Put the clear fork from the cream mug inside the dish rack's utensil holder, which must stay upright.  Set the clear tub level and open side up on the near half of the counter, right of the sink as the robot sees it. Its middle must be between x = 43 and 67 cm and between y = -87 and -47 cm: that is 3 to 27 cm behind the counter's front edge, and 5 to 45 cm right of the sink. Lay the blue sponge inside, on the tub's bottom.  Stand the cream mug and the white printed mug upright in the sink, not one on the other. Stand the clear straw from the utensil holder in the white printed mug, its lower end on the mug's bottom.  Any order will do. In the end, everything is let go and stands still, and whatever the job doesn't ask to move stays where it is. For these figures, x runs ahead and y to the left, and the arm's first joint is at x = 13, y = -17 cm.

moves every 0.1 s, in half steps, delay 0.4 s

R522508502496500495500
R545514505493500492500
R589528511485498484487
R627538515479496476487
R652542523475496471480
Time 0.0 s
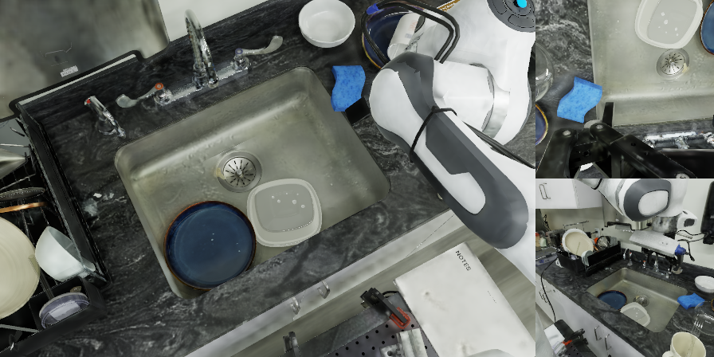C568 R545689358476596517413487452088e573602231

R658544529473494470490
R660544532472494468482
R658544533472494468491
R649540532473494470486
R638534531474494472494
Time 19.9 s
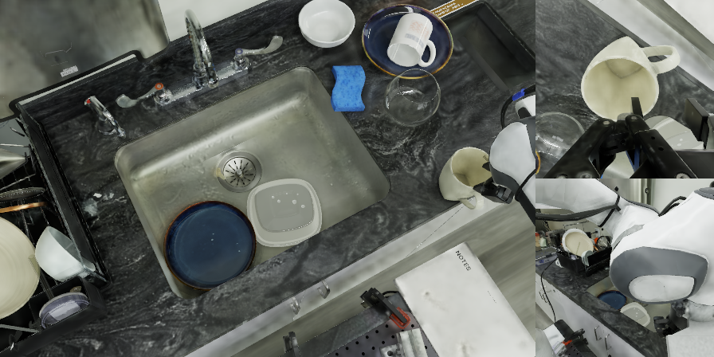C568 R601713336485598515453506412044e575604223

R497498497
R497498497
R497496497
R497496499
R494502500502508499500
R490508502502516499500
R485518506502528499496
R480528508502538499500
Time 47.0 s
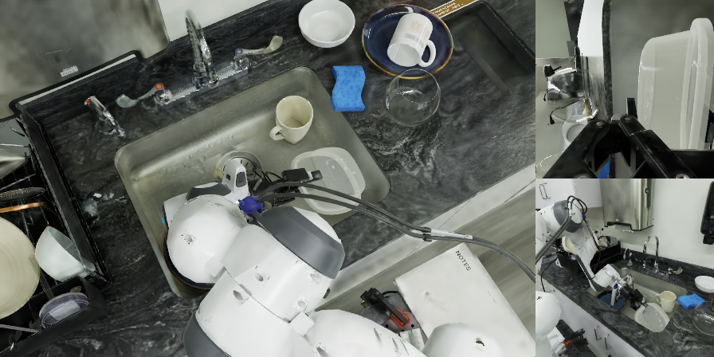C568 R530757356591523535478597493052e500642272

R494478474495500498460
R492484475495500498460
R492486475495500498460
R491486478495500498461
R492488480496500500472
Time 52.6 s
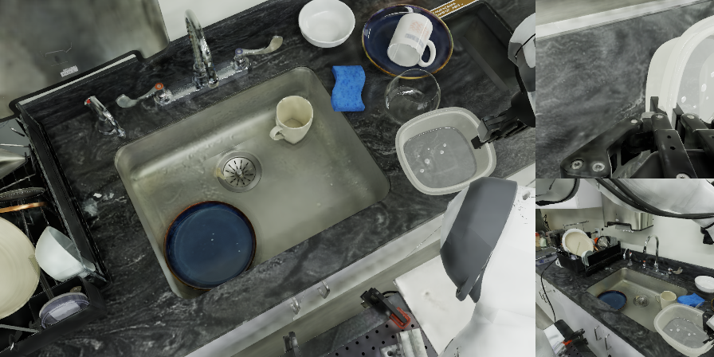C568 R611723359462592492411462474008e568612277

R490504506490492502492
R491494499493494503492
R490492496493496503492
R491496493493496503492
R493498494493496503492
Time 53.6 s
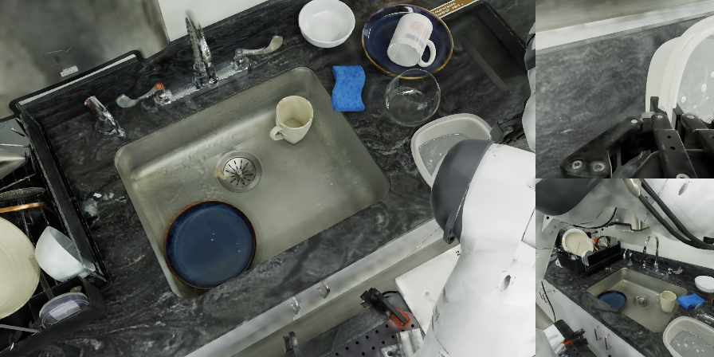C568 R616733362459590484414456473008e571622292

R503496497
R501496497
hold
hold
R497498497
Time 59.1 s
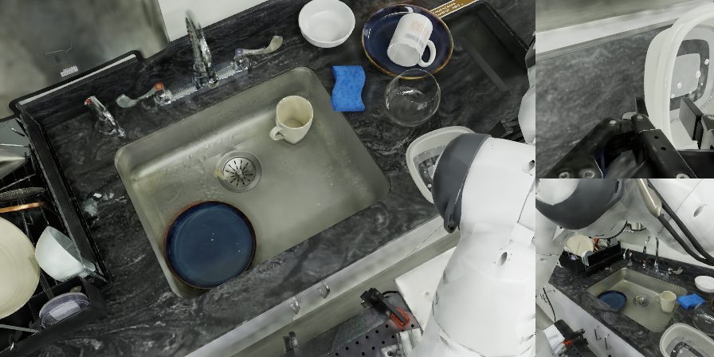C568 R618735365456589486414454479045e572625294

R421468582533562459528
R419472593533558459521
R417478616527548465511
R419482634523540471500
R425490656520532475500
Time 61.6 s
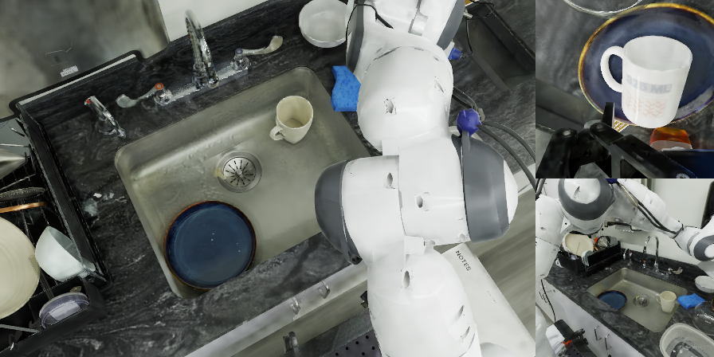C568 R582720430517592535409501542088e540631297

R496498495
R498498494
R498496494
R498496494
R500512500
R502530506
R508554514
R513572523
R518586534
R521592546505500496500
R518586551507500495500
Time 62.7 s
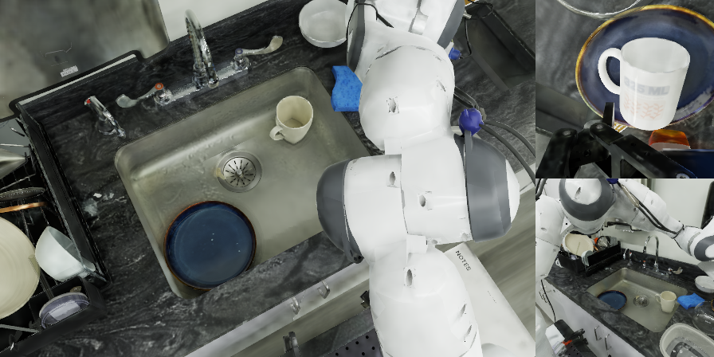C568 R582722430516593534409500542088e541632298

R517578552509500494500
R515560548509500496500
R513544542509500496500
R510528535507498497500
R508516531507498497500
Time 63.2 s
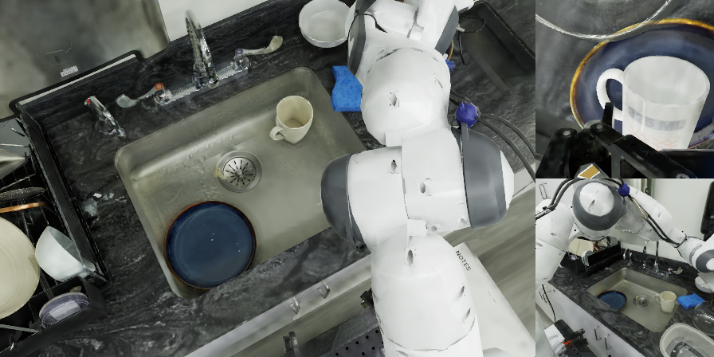C568 R583735431515594531409501542088e543637303

R507512527507498497500
R505512524508498499500
R506514521508500499500
R506514519507500497500
R507512517506498498460
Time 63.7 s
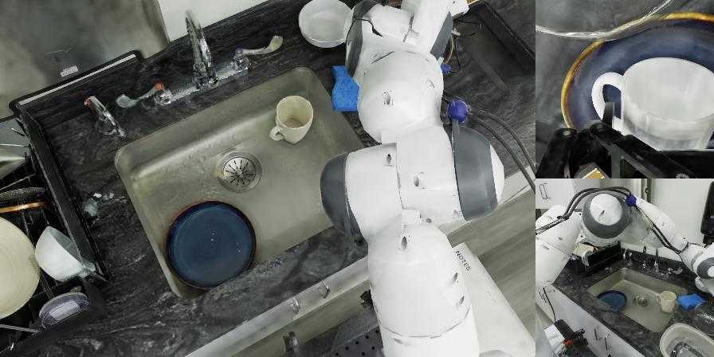C568 R584740434516593532410501543088e543642306

R505510513503498497460
R506504509501498497460
R505502502501498497460
R504502500499500498460
R504502498499500498460
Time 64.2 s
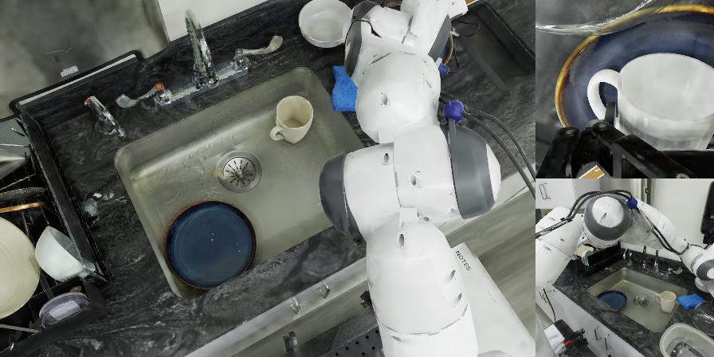C568 R584741437516592535410500543081e543644307

R503502497
R503502497
R502502495
R502502495
R500502496
R500502496
R500502496
R500502496
R500502496
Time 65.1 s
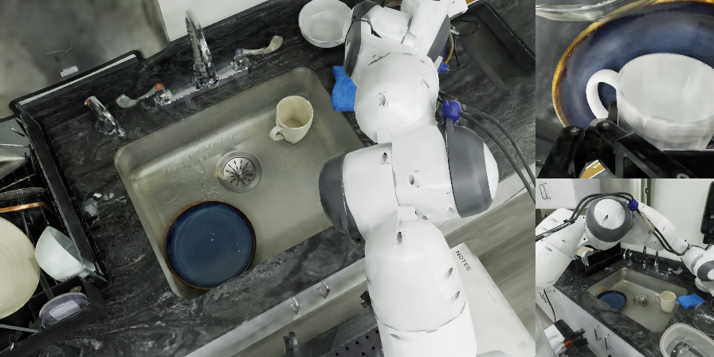C568 R585741438517592535409501542081e543645307

R500502496
R500502496
R500502496
R500502496
R500502496
R498502496
R498502496
R500502496
R498474496
R498446496
R486400482494494496490
R472358473490488491490
R444346452477470481490
R424352429465456473490
R411374409456444466490
R411396398451438464490
R415420386449436460490
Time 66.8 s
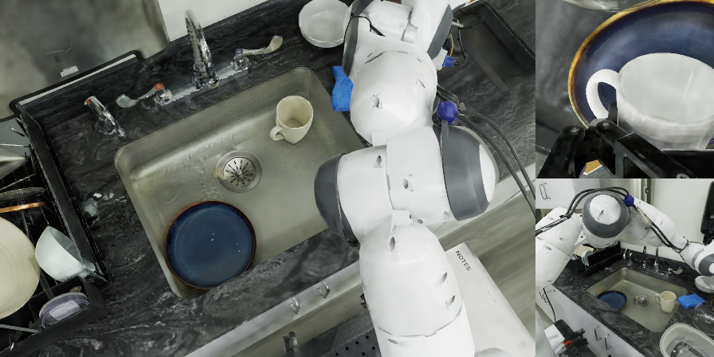C568 R585732434522593530408510537081e540641304

R421434381449436460490
R427454368449436458490
R429468356447436459490
R432490344447436461490
R435508334448434463490
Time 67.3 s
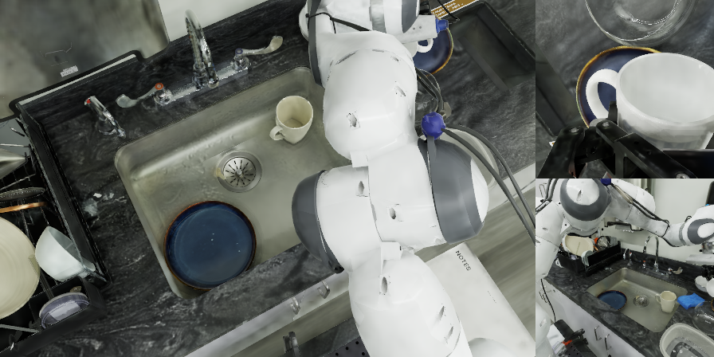C568 R568718417539591510408540494081e532632293

R440528330448434463490
R441542328447436465490
R442552342446436463490
R443556359446434463490
R440560390446434463490
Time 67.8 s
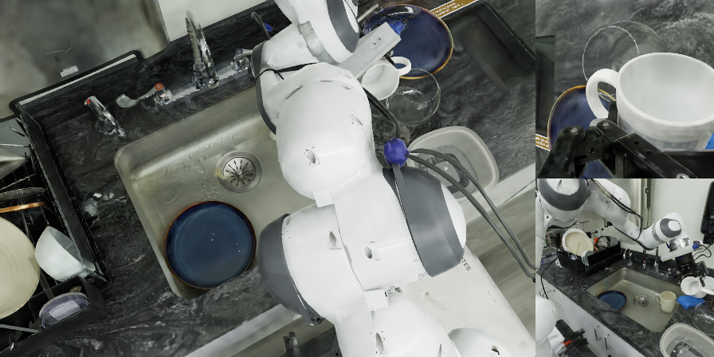C568 R557720394561579500431553451081e523626282

R439564414446434462490
R441566446445434460490
R444568473446434457490
R448572495447434455490
R453576511448432452490
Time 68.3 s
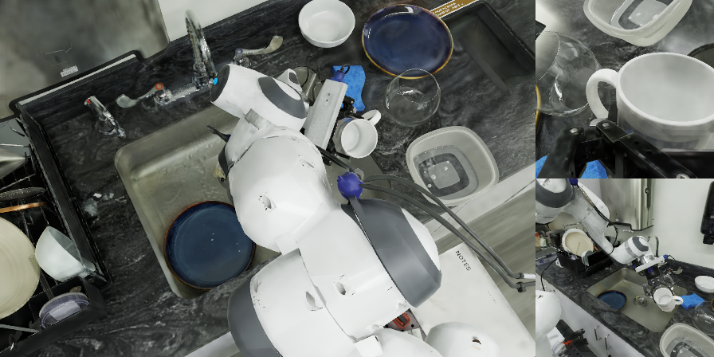C568 R547735366579561503471542414081e515624270

R464586528462448464490
R469596545475462476490
R477580555487478490490
R483562559494486496490
R484534550498492501490
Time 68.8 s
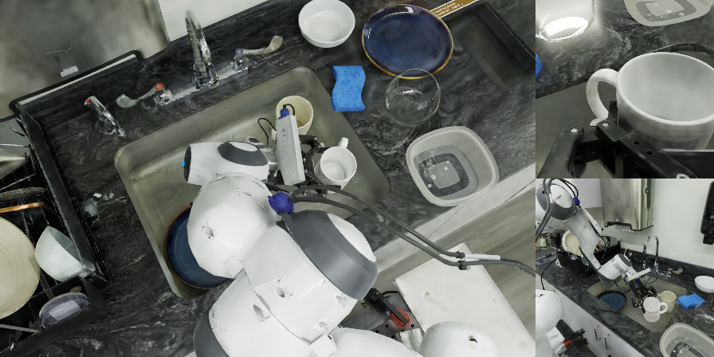C568 R540753357590540520519507402081e503636269

R478512541500494504490
R473500530499494507490
R469494524499494507490
R470494521499494507490
R471494518499496507490
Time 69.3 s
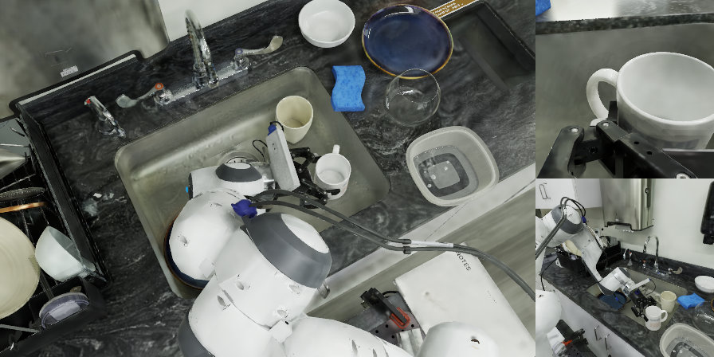C568 R541765361591534525526500404081e496648272

R478494515499496507490
R486494508
R494494502
R498496496
R500498494
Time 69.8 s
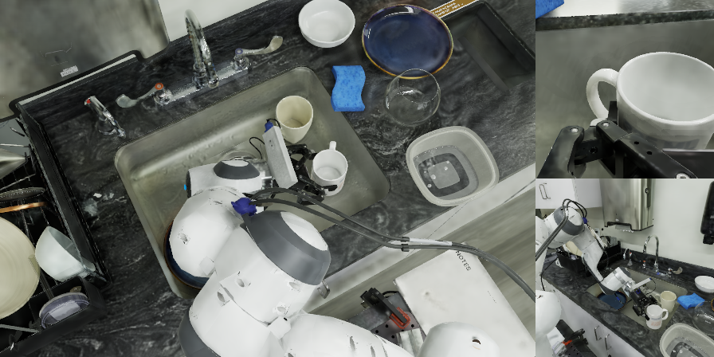C568 R539766364590535526528500404081e496649273

R501500493
R503500492
R505500491
R506500493
R503498497
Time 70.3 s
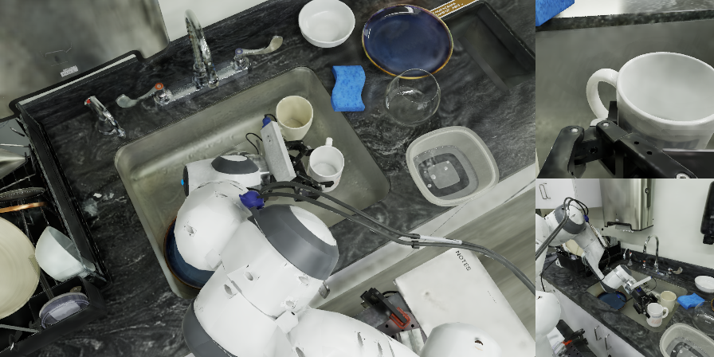C568 R537765366589537527529501404081e498648275

hold
hold
hold
hold
hold
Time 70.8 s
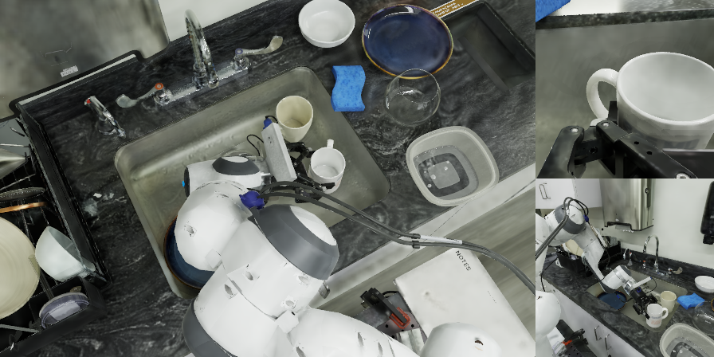C568 R538765365589537526529500404081e498647274

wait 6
R501514502
R500530500
R500546500
R498562501
R498562501
R497556503
R495542509
R494532511
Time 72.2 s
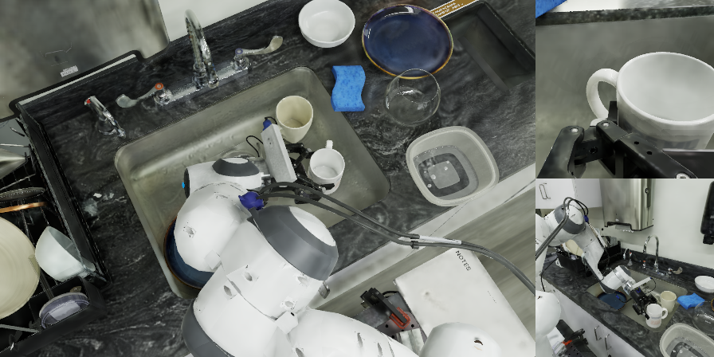C568 R538767364589538527529500404081e497648274

R493526509
R495524509
R494524507501504502514
R498524505501506502508
R499518503501504502508
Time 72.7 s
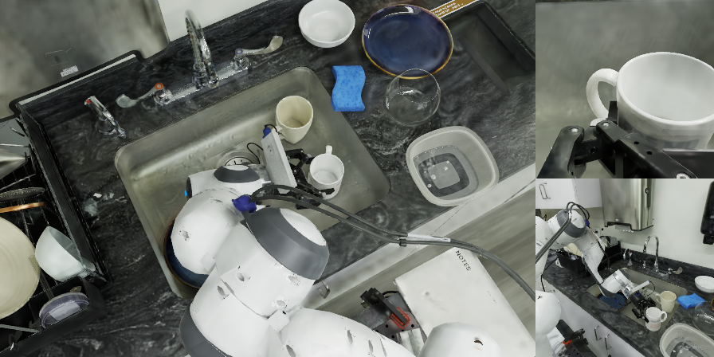C568 R538771364589537528531500405081e496652275

R500512500
R498508496
R498504494
R500502494
R500498496
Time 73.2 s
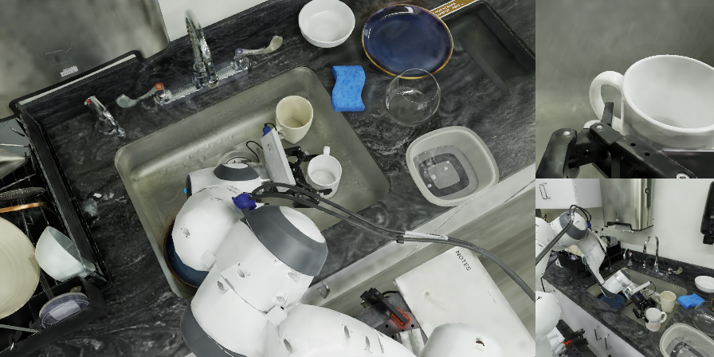C568 R538773365589537528529501404088e496654276

R503498497
R503496497
R503496497
R501496497
hold
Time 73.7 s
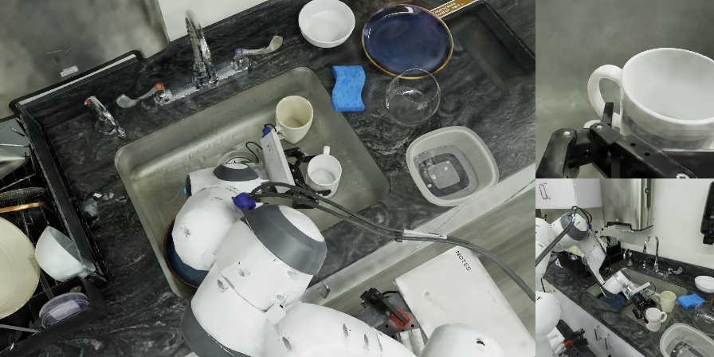C568 R537774365589537527529501404088e495654276

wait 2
R475488491
R450476484
R408452464499508509500
R374428450501516519500
R364406436502530538500
R369392428505542554500
R383386424505552565500
R393384422507556571500
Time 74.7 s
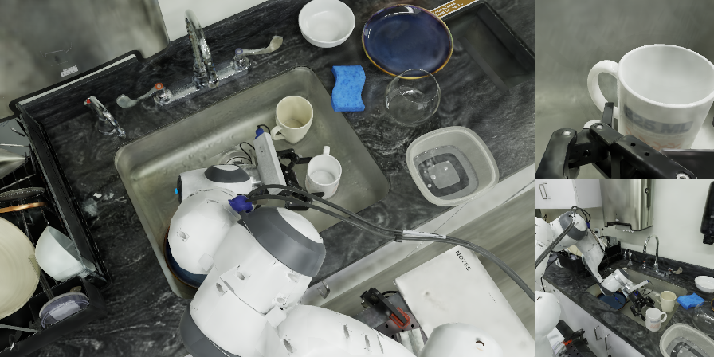C568 R531772362589538525526502403088e496652275

R395386417508558572500
R397390412508560572500
R394390405508556568500
R393390401508552562500
R389388396507546555488
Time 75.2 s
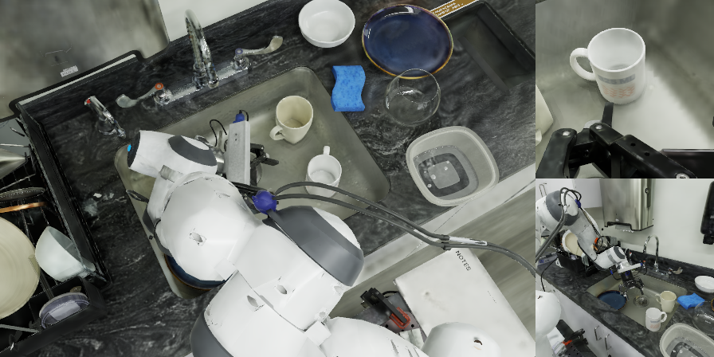C568 R503753349572569501491511401088e506633269

R386388395507540549488
R384388396505538545484
R383388397507536543493
R384390400506536541487
R385392402506534541493
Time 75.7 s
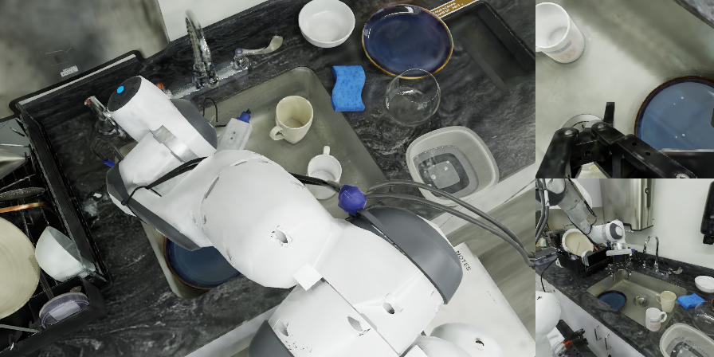C568 R480732334538591486456505411076e523615262

R383394407508536542488
R380396411509536544493
R377400414510538546487
R375402415510538546493
R367412418508536542489
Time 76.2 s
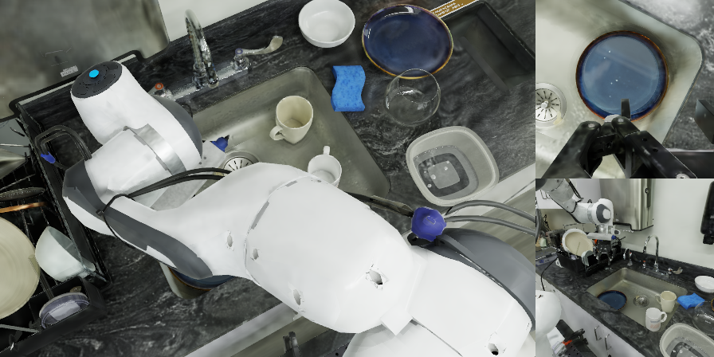C568 R455709316510598483436493423061e536607254

R361420418508534540494
R363442428505524528495
R368458439505516517500
R391478464504508509500
R406492486503506507500
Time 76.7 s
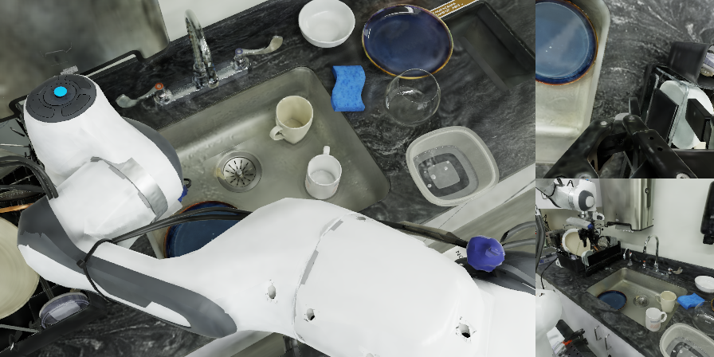C568 R430689299481598489424478439042e544604248

R433506506504504505500
R454510514
R467510515
R475506512
R479506511
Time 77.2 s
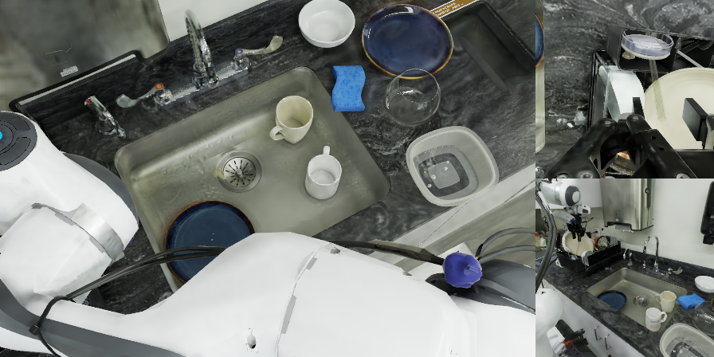C568 R414682289474596491422473443042e541604246

R479506511
R481508508
R485506506
R493504503
R497500503
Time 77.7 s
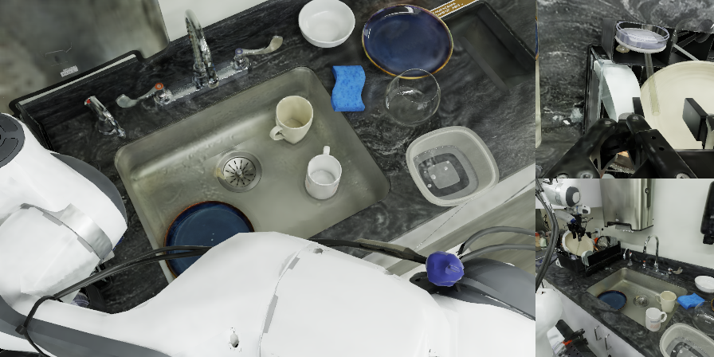C568 R412683290473596492422473443042e538605247

R502498504
R503498503
R504498500
R504500498
R503500497
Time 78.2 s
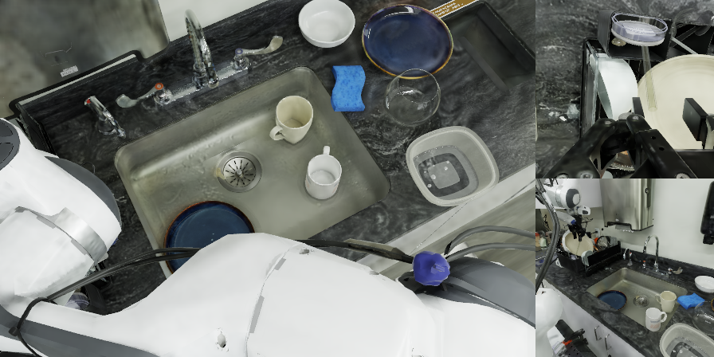C568 R409684291472596493422473443042e537605247

R503500497
R504500498
R504500498
R504500498
R501510497
R497522497
R492540497
R488556496
R486562497
R486560497
R488546496
R492532497
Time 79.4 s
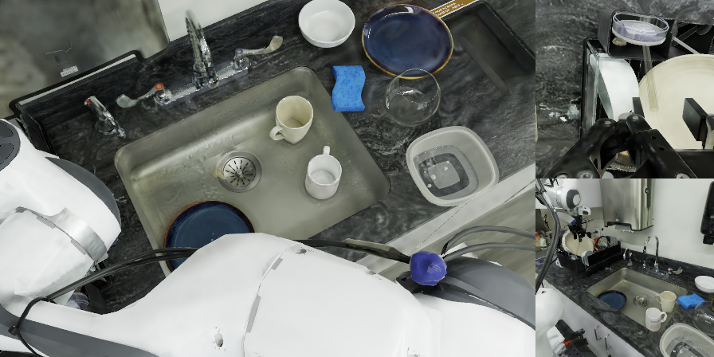C568 R409685291473596493422473444042e536606247

R496518495
R498510496
R498508496
R498506496
R500506496500496504460
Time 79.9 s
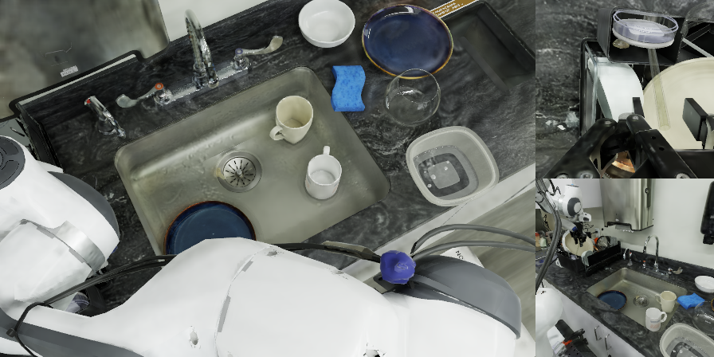C568 R407694291473596493421474445042e532607248

R500506496499496503460
R503506497499498503461
R504502498498500501472
R503498501500500500482
R503496503500500500491
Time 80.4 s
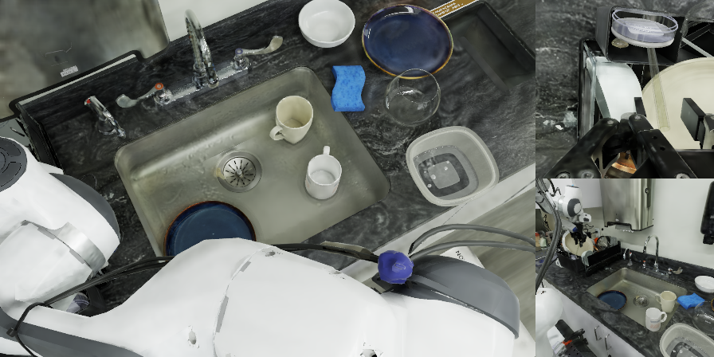C568 R406695290472596492422473444029e532607248

R503496501500500500491
R503496501500500500491
R503496501
R503496501
hold
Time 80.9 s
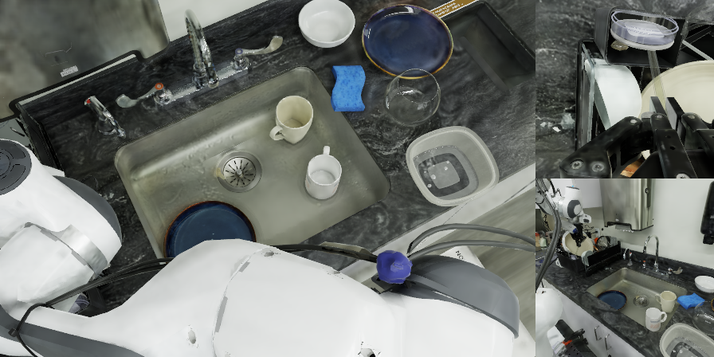C568 R406695290472596492422472444009e532607248

hold
hold
hold
hold
hold
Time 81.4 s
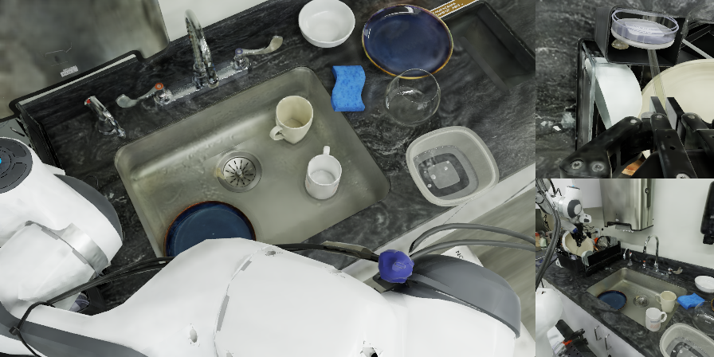C568 R407695290472596492422472444009e533607248

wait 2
R503486501503500501491
R506472504506500504491
R508444510513500506491
R512424514518500508491
R515406520521502509491
R515396522519504510491
R516378530514504507491
R517364541508504503491
R547382541505502496491
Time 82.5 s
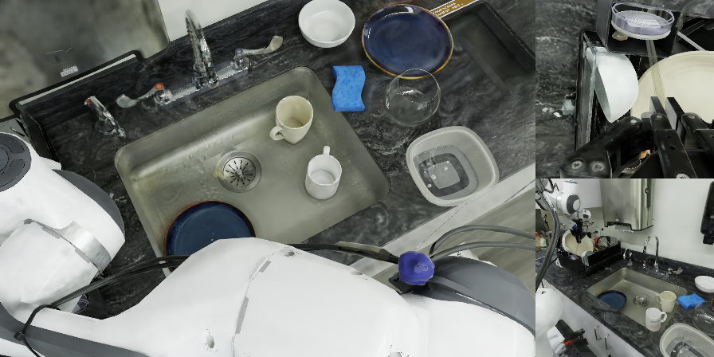C568 R407687292469595496424473441009e536606247

R575404541503502490491
R610472553503498486491
R633526563502496484491
R645564581503494481491
R652580592503492480491
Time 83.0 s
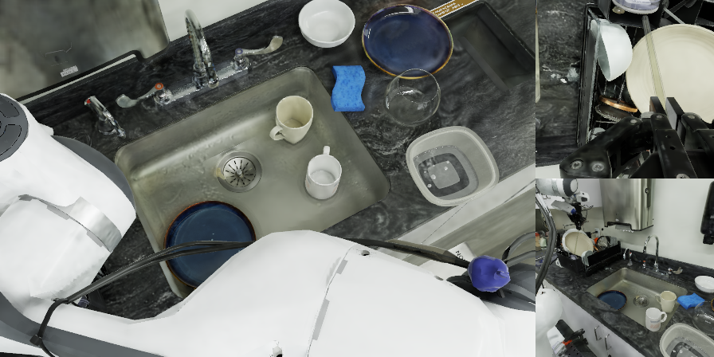C568 R413663297464593502425473439009e547603246

R651578601501490480491
R648572604501490480491
R645568607501490480491
R641566609501490480491
R639564608501490480491
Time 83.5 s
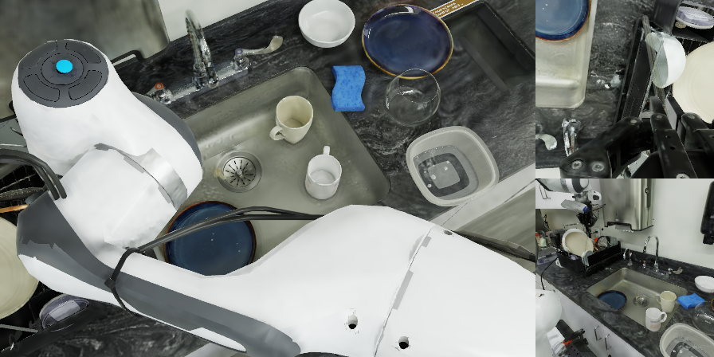C568 R438671312473596502425480436009e556602245

R638564610501490482491
R635566614501490480491
R633568616501490480491
R631570622502490478491
R630570624502492478491
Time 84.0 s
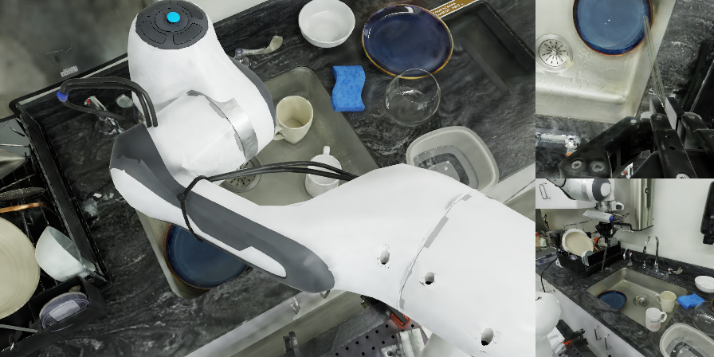C568 R464683332482598500428487432009e559602248

R629572627502492478491
R629570631502492478491
R623576634505492481491
R621586632506494483491
R605592619506496489491
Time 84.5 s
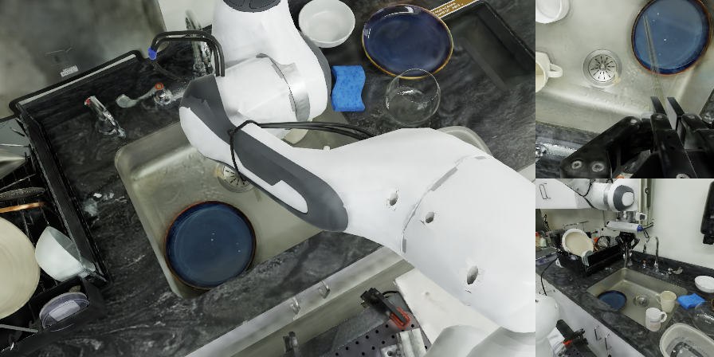C568 R491696351491600498431493428009e557603252

R593594607505498491491
R565574586504500494491
R544552571
R518526555
R504508546
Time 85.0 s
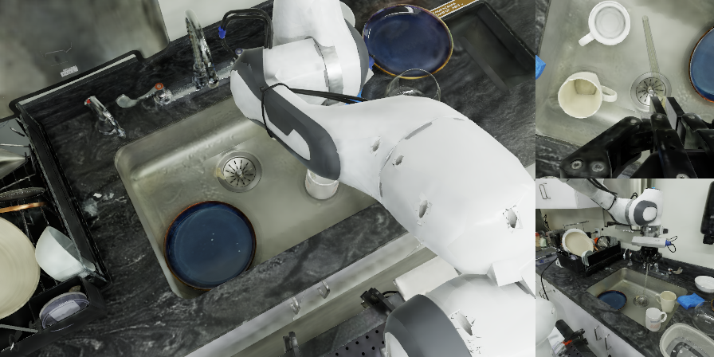C568 R513710366499600498433498426009e551605260

R496498538
R495494536
R497496529
R499500520
R499504509
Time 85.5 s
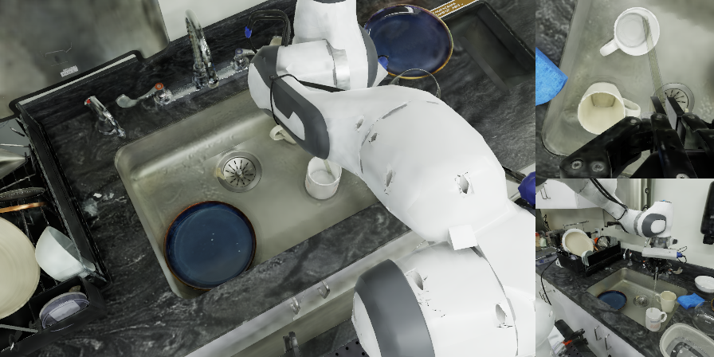C568 R520719372500600498433499426009e546608266

R499504503
hold
R498498496
R498498496
R500498496
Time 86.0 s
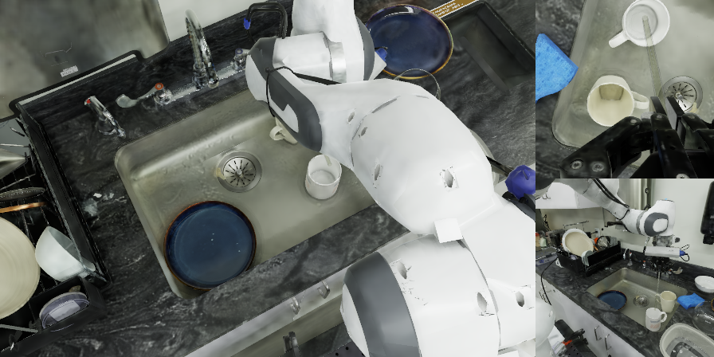C568 R520719377501600500433501426009e544609268

R500498496
R500498496
R500498496
R500498496
R500498496
R501518493
R503538490
R507570486
R509596485499500503491
R511612485
R512620487
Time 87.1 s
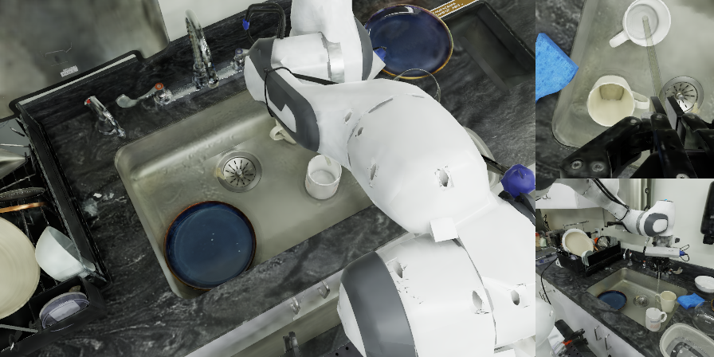C568 R520720377501600500433501426009e543610269

R513610488
R511598491
R509574494
R505554496
R503534497
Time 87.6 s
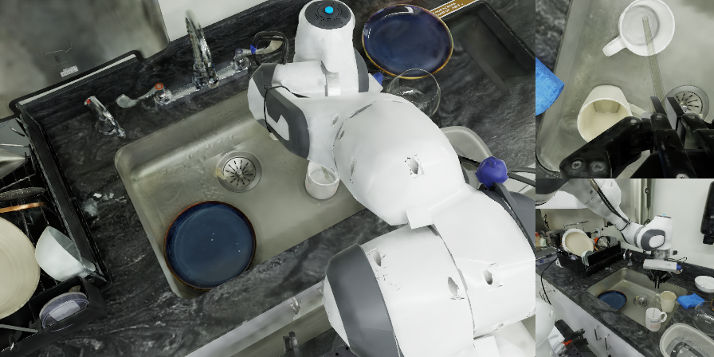C568 R522737374500600500433500426009e539612272

R501520497
R499512498
R499510498
R499510498499500503534
R501510497499500503534
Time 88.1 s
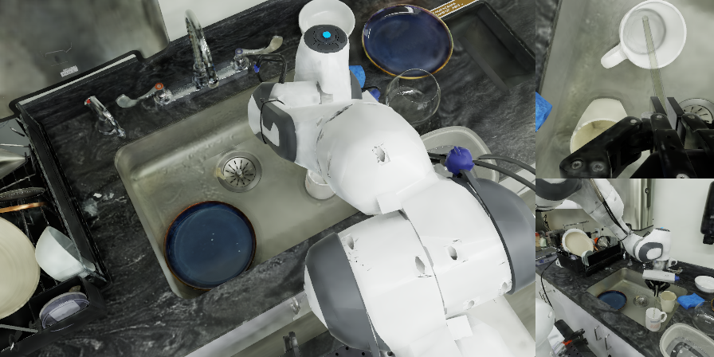C568 R523745373501600500433500426009e536615275

R502508499498500501532
R502506499500500500522
R500502500500500500513
hold
hold
